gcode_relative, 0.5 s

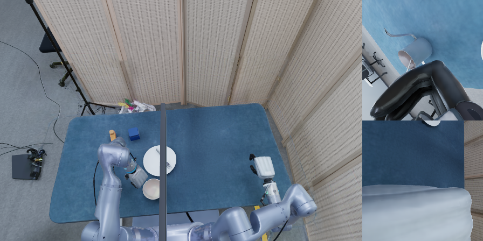R 333 -406 233, 46 47 -75, 83 8 56, 24, tips -13 100 106, -31 123 131, -29 79 78, -42 81 65, -57 77 56. L 312 232 130, 3 70 -72, -50 -61 -61, 27, tips 11 93 113, 30 118 142, 31 72 91, 42 74 73, 59 72 66. Camera -94 -32 1301, 55 -2 -83, -6 -100 -1

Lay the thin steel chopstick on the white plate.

T1 G91 G1 X0.0 Y0.0 Z0.0 A0.0 B0.0 C0.0 S30.0
T2 G91 G1 X-37.0 Y58.6 Z16.3 A14.0 B8.5 C-11.2 S33.8
